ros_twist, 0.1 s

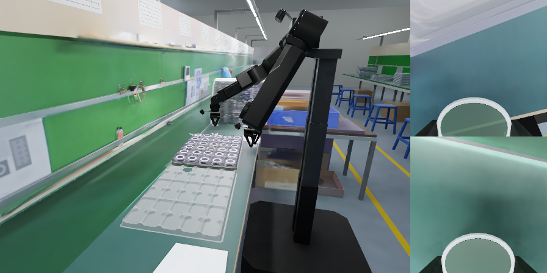R 471 -351 38, -2 -1 -100, 21 -98 1, 46. L 185 -1 37, -3 2 -100, -32 -95 0, 45. Camera 113 1248 472, 25 -92 -31, -97 -26 0

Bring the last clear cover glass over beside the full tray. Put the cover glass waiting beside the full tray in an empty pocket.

right_twist: {linear: {x: -0.072, y: 0.112, z: 0.037}, angular: {x: 0.02, y: -0.05, z: 0.04}}
right_gripper: {position: 0.041}
left_twist: {linear: {x: 0.035, y: 0.090, z: 0.047}, angular: {x: 0.00, y: 0.00, z: 0.00}}
left_gripper: {position: 0.042}
